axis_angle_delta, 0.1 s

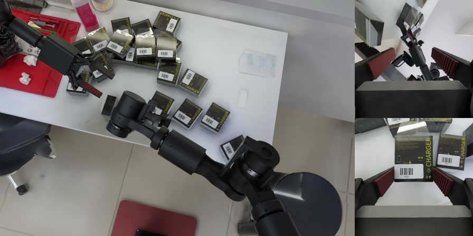R 504 42 47, 42 -11 -90, -25 -97 0, 74. L 507 194 198, -28 -89 -35, 50 -45 74, 83. Camera 208 -105 1130, 26 6 -96, 23 -97 0

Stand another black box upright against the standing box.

right position: 0.0 0.0 0.0; gripper: 6.9
left position: 0.1 0.1 -0.1; rotation: -0.93 -0.36 0.03 0.3; gripper: 8.6
